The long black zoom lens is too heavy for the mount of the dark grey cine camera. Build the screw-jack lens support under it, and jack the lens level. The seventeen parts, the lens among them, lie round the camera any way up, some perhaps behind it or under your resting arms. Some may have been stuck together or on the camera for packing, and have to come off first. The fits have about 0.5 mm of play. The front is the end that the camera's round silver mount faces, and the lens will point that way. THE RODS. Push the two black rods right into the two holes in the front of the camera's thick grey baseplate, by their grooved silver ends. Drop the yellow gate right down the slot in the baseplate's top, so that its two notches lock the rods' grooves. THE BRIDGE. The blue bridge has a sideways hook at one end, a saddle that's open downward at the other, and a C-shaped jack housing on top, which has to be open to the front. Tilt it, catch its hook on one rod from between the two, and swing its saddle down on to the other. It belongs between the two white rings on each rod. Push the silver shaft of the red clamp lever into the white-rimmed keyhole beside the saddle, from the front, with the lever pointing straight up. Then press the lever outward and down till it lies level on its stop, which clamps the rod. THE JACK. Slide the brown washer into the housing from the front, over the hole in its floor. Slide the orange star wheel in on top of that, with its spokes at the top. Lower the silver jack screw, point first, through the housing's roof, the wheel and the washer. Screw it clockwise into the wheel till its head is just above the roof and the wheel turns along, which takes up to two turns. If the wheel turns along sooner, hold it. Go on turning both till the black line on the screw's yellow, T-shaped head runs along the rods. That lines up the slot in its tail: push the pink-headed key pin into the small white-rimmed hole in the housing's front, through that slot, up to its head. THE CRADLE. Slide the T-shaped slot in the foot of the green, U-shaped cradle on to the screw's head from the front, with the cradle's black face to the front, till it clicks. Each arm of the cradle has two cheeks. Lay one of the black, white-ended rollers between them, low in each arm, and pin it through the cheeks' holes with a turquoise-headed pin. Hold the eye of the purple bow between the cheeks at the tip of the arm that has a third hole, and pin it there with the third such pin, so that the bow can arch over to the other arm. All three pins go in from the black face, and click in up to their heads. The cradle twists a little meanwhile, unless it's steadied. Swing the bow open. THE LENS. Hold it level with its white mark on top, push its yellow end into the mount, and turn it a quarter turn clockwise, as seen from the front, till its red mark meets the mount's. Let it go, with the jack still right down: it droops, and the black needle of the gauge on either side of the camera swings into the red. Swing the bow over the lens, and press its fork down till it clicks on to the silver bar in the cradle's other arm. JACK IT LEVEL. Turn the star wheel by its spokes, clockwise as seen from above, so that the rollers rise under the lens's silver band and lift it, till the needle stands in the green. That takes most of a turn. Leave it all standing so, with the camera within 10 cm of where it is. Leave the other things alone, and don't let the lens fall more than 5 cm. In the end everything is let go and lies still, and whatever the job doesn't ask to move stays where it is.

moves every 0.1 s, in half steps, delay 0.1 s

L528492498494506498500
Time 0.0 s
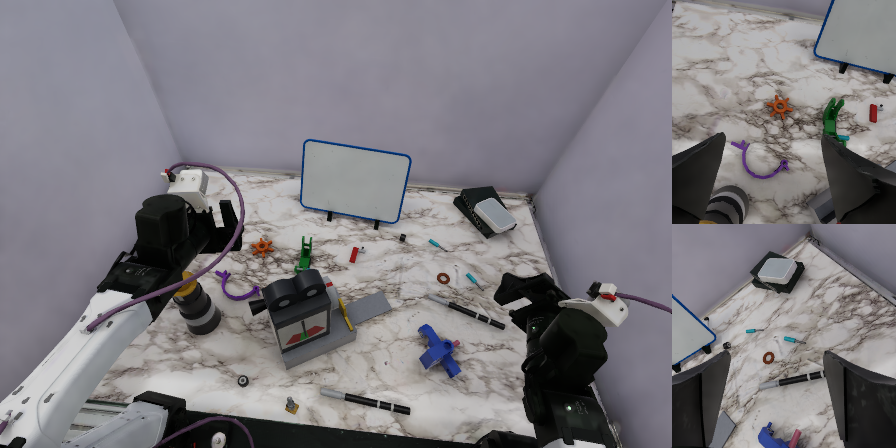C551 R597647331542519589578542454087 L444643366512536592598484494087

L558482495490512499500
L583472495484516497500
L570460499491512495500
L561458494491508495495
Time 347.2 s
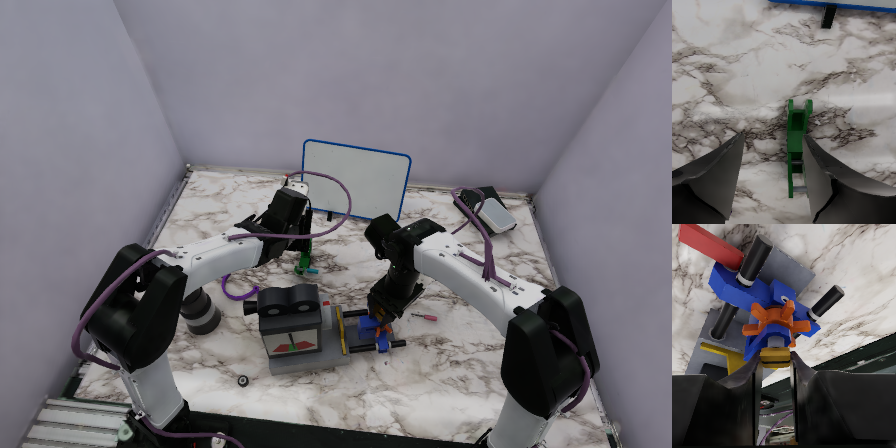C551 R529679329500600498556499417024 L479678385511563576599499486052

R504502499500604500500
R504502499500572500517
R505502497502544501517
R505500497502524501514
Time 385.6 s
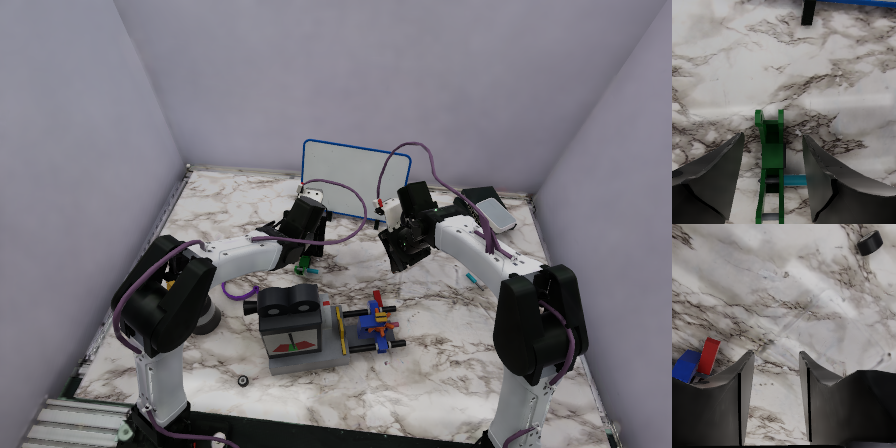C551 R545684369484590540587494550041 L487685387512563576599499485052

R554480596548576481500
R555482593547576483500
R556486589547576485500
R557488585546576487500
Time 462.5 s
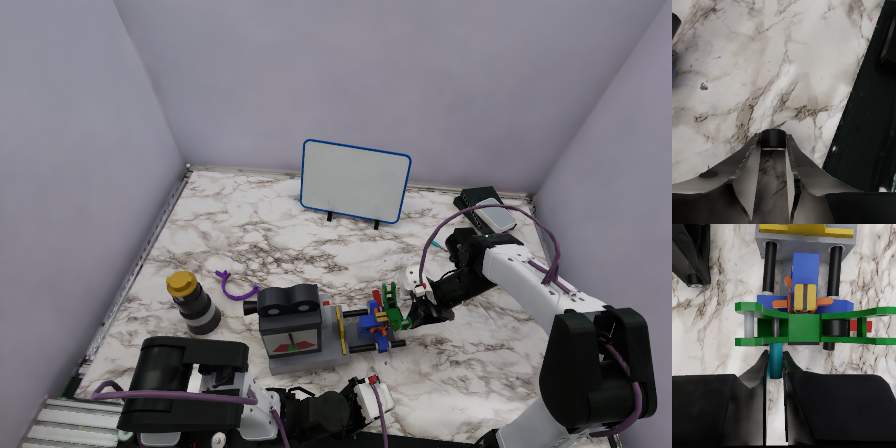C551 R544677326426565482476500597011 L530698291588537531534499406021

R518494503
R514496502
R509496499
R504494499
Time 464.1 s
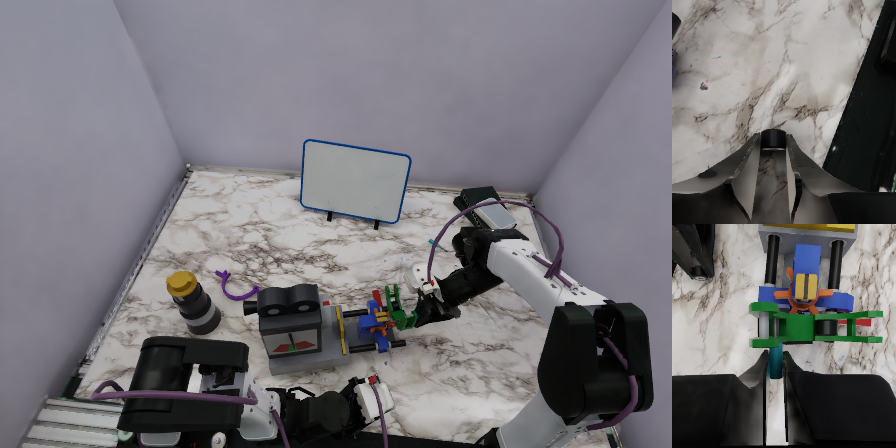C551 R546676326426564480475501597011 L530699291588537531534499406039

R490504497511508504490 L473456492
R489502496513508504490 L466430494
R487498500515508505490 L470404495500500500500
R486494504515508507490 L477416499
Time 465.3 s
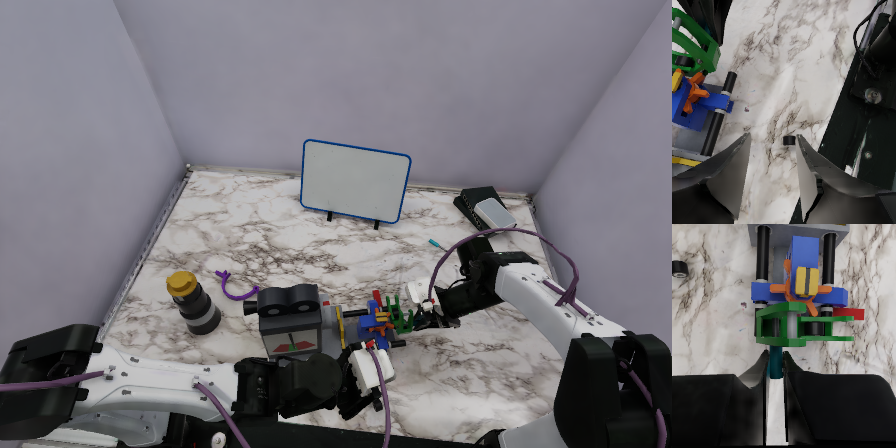C551 R546679325425566494481487597011 L526666296587539529532499405040

R484500503519502512490 L490418520498506512500
R484500505521502513490 L489412522498506512500
R484502505523502514490 L486410523498506512500
R483502507521502513490 L487416521499506510500
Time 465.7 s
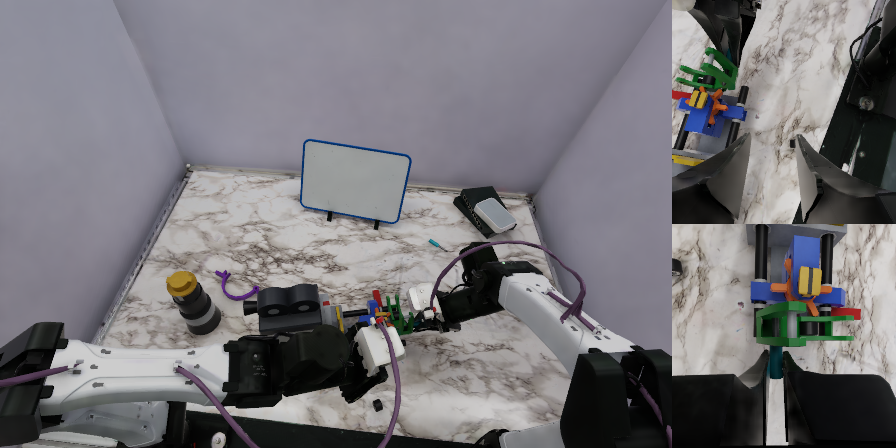C551 R547679324424565499482481596011 L526654300586542528531499405040

R482502509526502512490 L485418529498506512500
R482504511527500513490 L481422534498508514500
R481502513526500512490 L483440528498506512500
R482498517521500513490 L482454538498508514500
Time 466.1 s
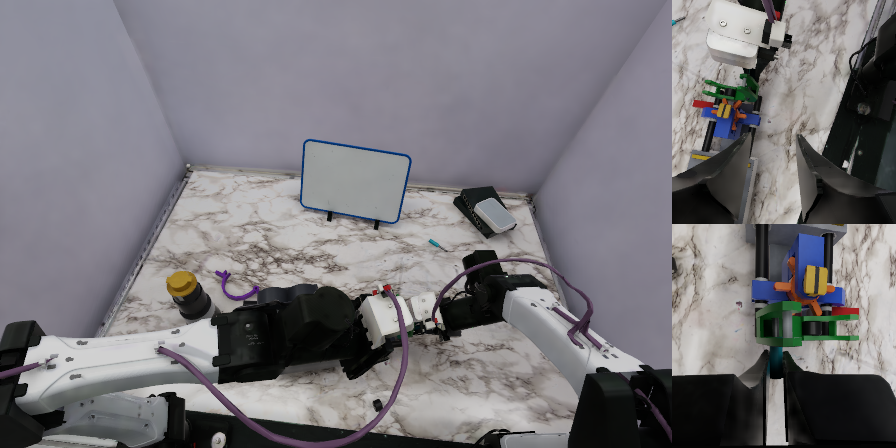C551 R547681323424565504483474595011 L526640306586544527530500405040

R481496519517498512490 L481472542494510519500
R481494521515498511490 L477478566493512521500
R481494521515498511490 L478476577494512519500
R481494521515498511490 L475494574494516519500
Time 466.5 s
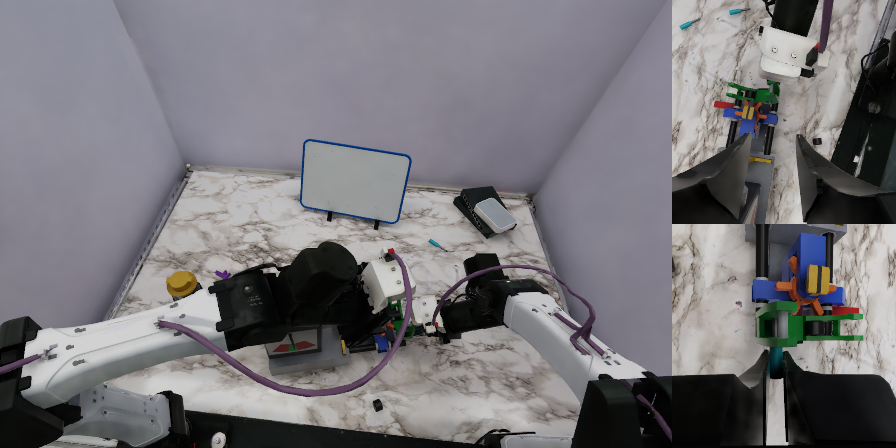C551 R547681323424564505484474595011 L524637317583550525529500404040

R481494521515498511490 L476510570494518519500
R481494521515498511490 L481514548495518515500
R481494519515498511490 L488522546496518513500
R481494521515498511490 L496522547496518511500
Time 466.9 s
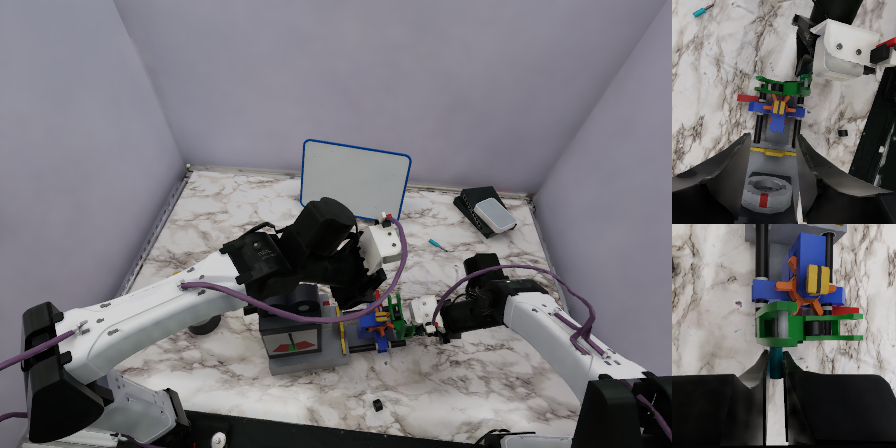C551 R547681323424564505484474595011 L521641329579558521525500403040

R481494519515498511490 L500512540498514508500
R481494519515498511490 L511522545498512508500
R481494519515498511490 L519530540496512507500
R481494519515498511490 L539536537497512503500
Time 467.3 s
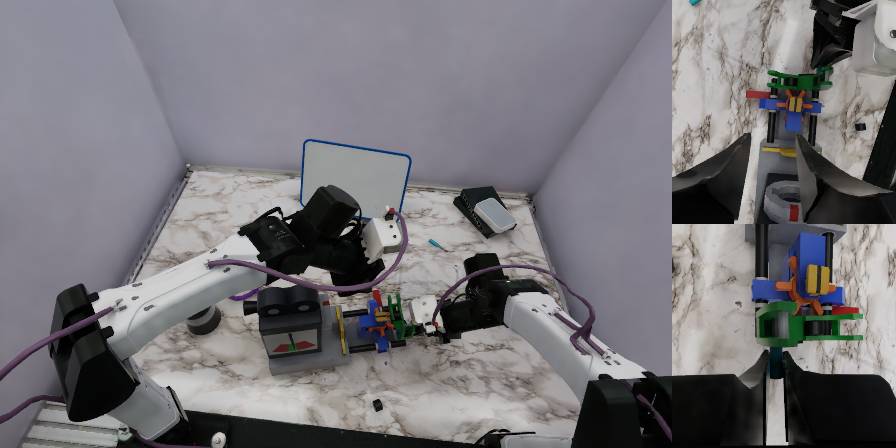C551 R547681323424564505484474595011 L523647337576563516521500402040

R481494519515498511490 L542542532497508503500
R481494519515498511490 L541530523500506500500
R481494519515498511490 L543510516504506495500
R481494519515498511490 L544492512505504489500
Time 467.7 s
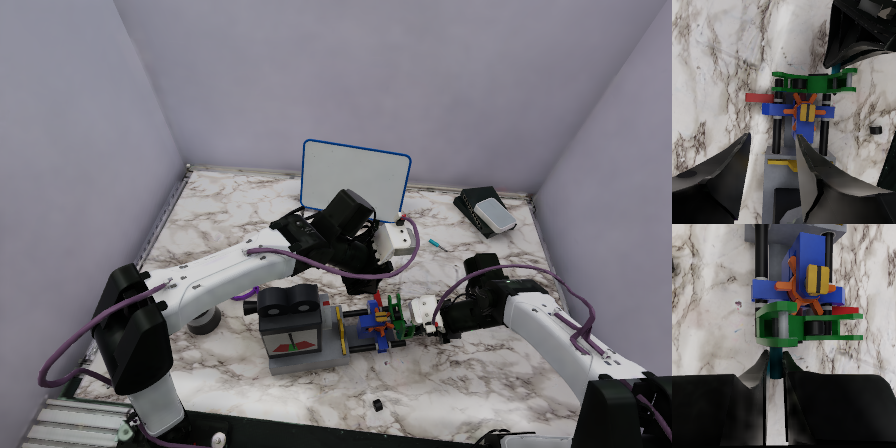C551 R547681323424564505484474595011 L527658341572568512519497402040

R481494519515498511490 L543486509507504490500
R481494519515498511490 L541488504505504491500
R481494519515496511490 L535488503504502493500
R481494519515496511490 L530488505504502493500
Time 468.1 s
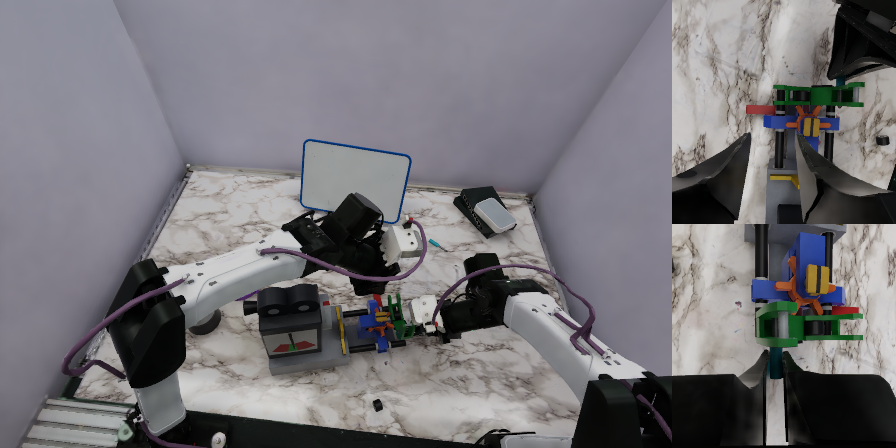C551 R547681323424564505484474595011 L531661342574566512517498402040

R481494519515496511490 L527484506504500493500
R481494519515498511490 L527486506504500493500
R481494519515498511490 L527488506502500494500
R481494519515498511490 L523484505
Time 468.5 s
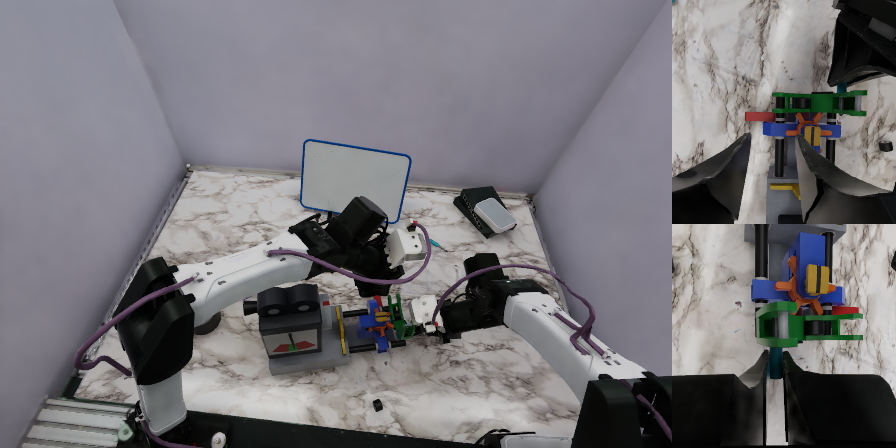C551 R547681323424564505484474595011 L534662342574566512516499401040

R481494519515498511490 L519480506
R481494519515496511490 L515476505502498494500
R481494519515496511490 L514474502502498494500
R479494519515496511490 L514474502502498494500
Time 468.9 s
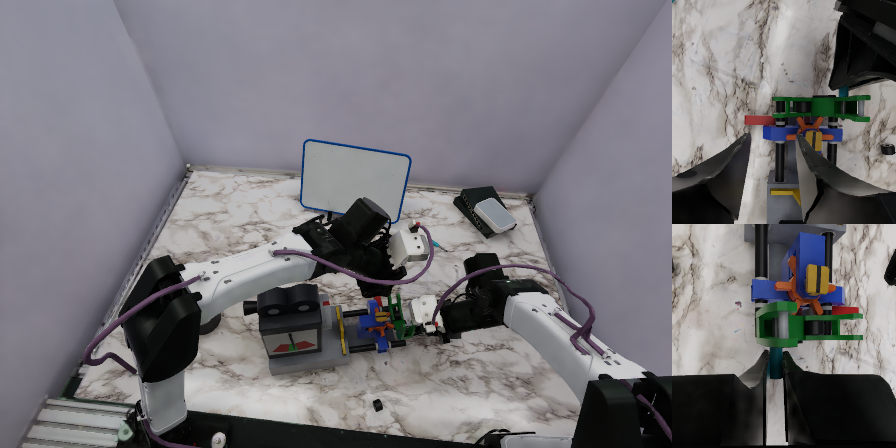C551 R547681323424564505484474595011 L534663343574566511516499401040

R479494519515498511490 L512476502502498494500
R481494519515498511490 L510478503
R481494519515498511490 L504488501
R481494519515496511490 L502494501
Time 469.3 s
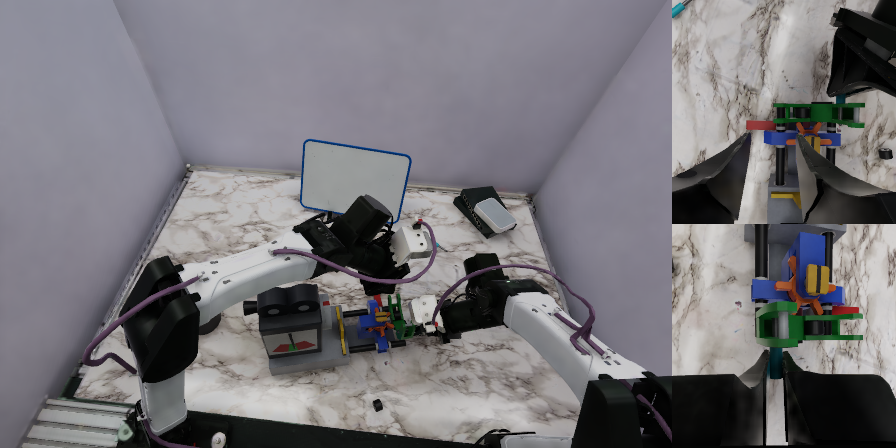C551 R547681323424564505484474595011 L536660343576564512517499401040

R481494519515496511490
R481494519515496511490
R481494519515498511490
R479494519515498511490
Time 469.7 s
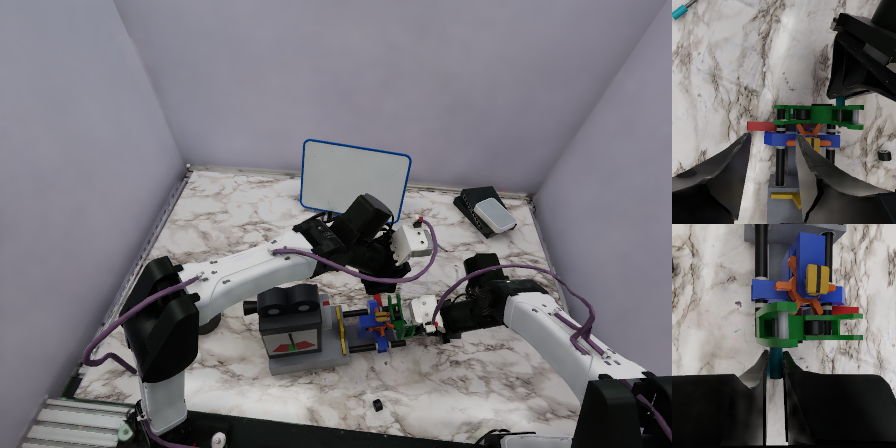C551 R547681323424564505484474595010 L536660343576564513517499401040

R481494519515498511490
R481494519515496511490 L502518501486500498500
R481494519515496511490 L508534502472502495500
R481494519515496511490 L511550504458502493500
R479494519515496511490 L515560505449504490500
R479494519515496511490 L513558504445504487495
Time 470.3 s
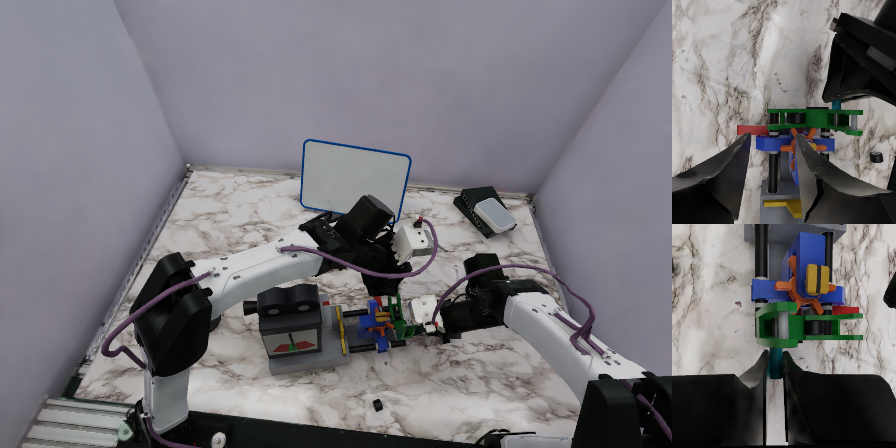C551 R547681323424564505484474595011 L538666343576565504517486403040

R481494519515496511490 L515546500446504485495
R481494519515496511490 L514522496461506486500
R479494519515496511490 L515514492467506485500
R479494519515496511490 L513510492473506487500
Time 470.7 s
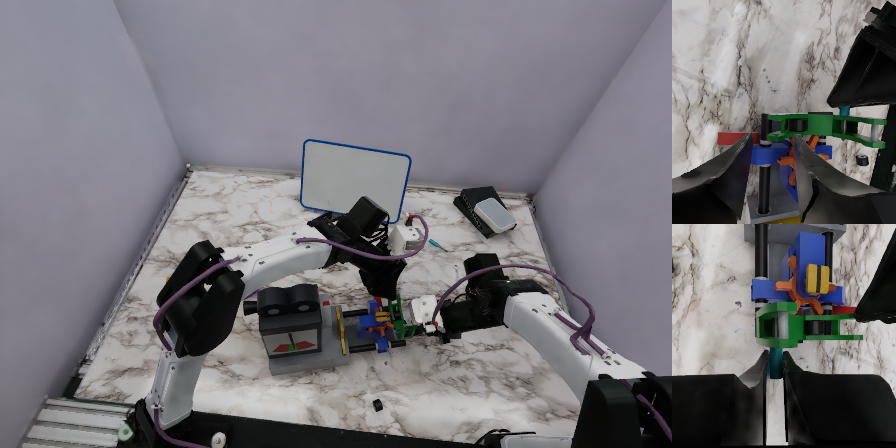C551 R547681323424564505484474595011 L539674344578562491517465408036

R479494519515496511490 L511508493476506488500
R481494519515496511490 L508514494482504492500
R481494519515496511490 L506514494487504494500
R479494519515496511490 L506512494492502493500
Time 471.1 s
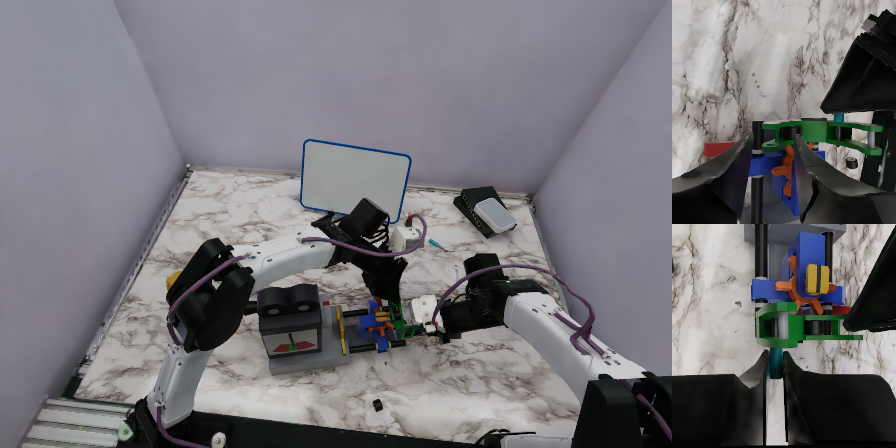C551 R547681323424564505484474595011 L542676343580558486516458411036

R479494519515496511490 L507514492494504494500
R481494519515496511490 L507520490493504496500
R481494519515496511490 L505528485492504500500
R479494519515496511490 L498528485492504500500
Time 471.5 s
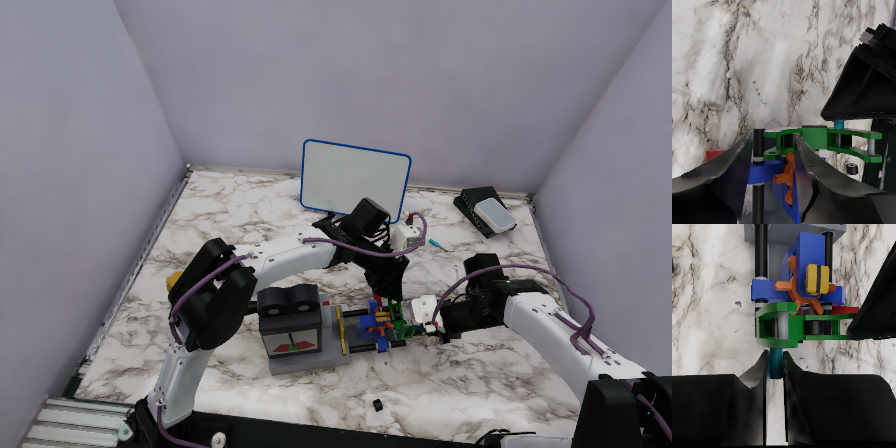C551 R547681323424564505484474595011 L543676344582556487515458411036

R479494519515496511490 L497524484492504500500
R481494519515496511490 L495520484494504500500
R479494519515496511490 L493520483493504502500
R479494519515496511490 L491522481491504503500
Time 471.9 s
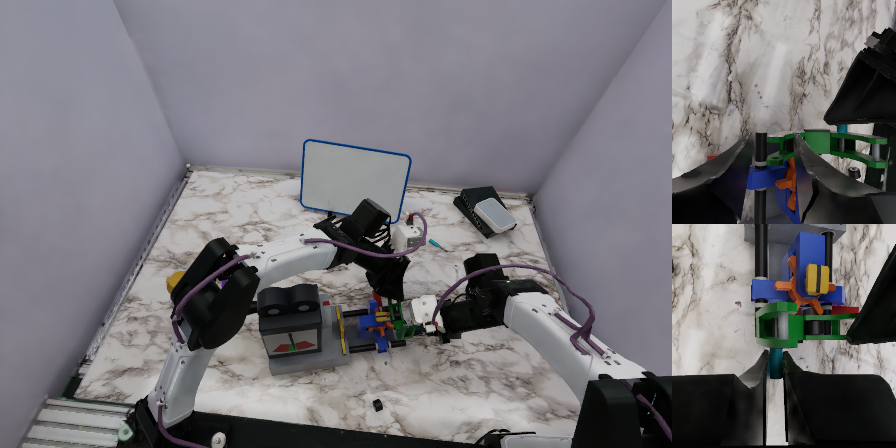C551 R547681323424564505484474595011 L544676345582556488515458411036

R479494519515496511490 L491522481491504503500
R479494519515496511490 L491520482493504502500
R479494519515496511490 L493514487493504502500
R479494519515496511490 L498508493
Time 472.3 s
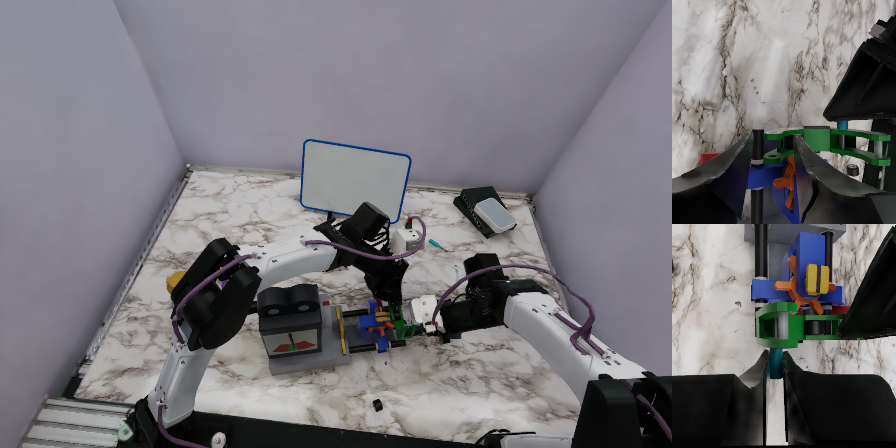C551 R547681323424564505484474595011 L543679343581556485515455412036

R479494519515496511490
R479494519515496511490
R479494519515496511490 L501496503
R479494519515496511490 L501494503
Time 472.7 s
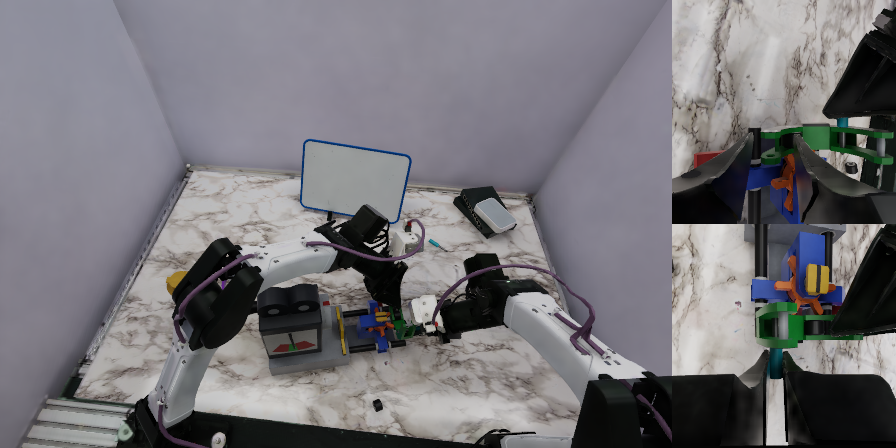C551 R547681323424564505484474595011 L543680342581556483514454412036

R479494519515496511490 L501494503
R479494519515496511490 L501494503
R479494519515496511490 L501494503
R479494519515496511490 L501494503
R479494519515496511490 L501496503
R479494519515496511490
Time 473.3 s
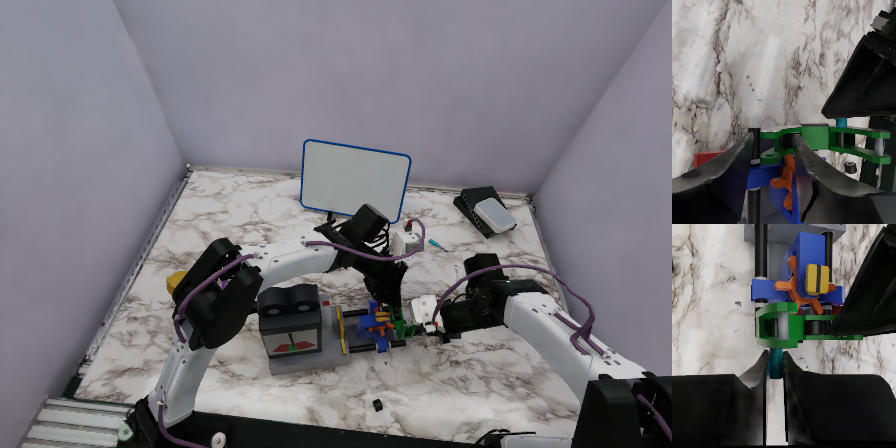C551 R547681323424564505484474595011 L543679342581556483514454412036

R479494519515496511490
R479494519515496511490
R479494519515496511490 L494502500502500501493
R479494519515496511490 L489504501502500501493
R479494519515496511490 L487506500502500501494
R479494519515496511490 L488506498502500501477
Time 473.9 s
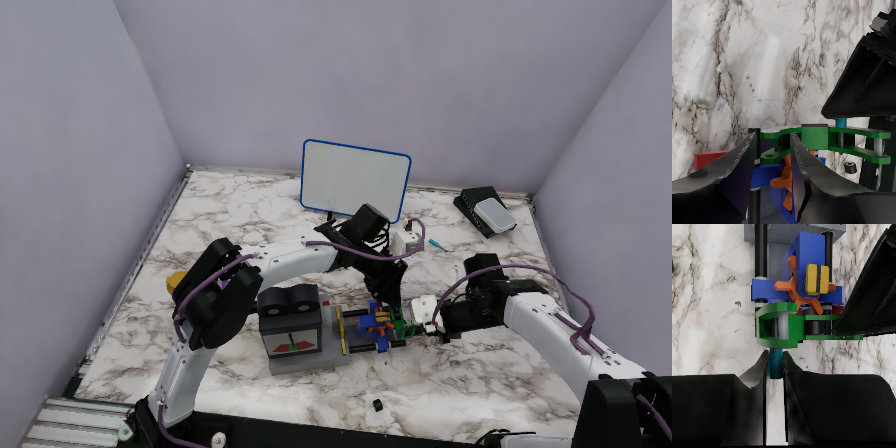C551 R547681323424564505484474595011 L543679342581556483514454412030

R479494519515496511490 L490506497502500501478
R479494519515496511490 L490506497502500501485
R481494519515496511490 L489504495498500499491
R481494519515496511490 L489504495500500500491
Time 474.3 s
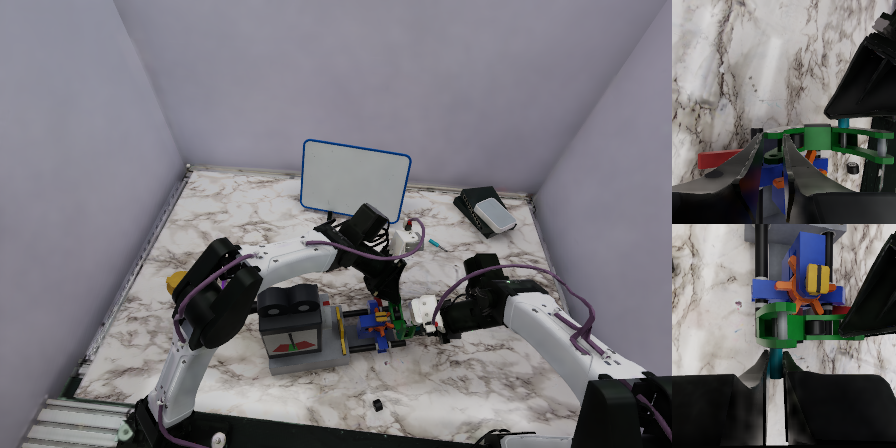C551 R547681323424564505484474595011 L543679343581556484514455412017

R479494519515496511490 L490504493500500500491
R481490521515498511490 L492500491
R483490522515498511490 L491500495
R483490522515498511490 L491502495
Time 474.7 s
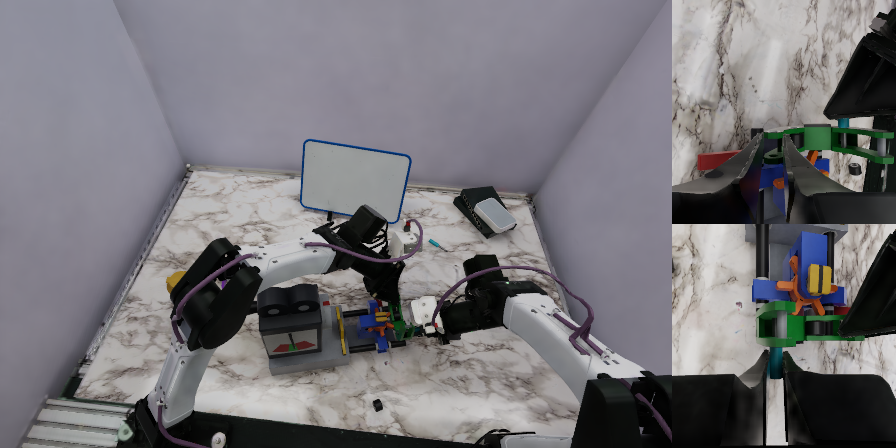C551 R547682323423564505484474595010 L543680343582555484513456411017

R483490522515498511490 L491502495
R483490522516498509490 L492502493
R483490522516498509490 L494502494
R483490522516496509490 L494502494
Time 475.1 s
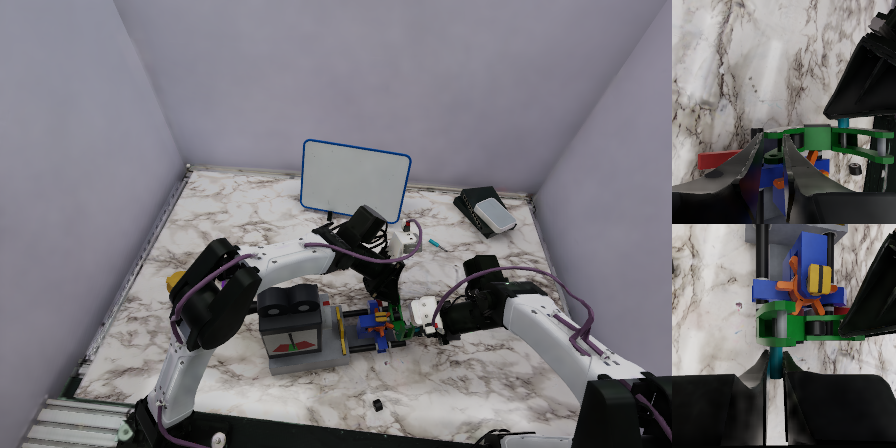C551 R546682323423564505485474595010 L543680343582555485513456411017

R485490522516496509490 L494502494
R485490522516496509490 L494502494
R488490517512498508490 L497500497
R493492515508500507490 L501498498
R499494510507500504490 L504498499
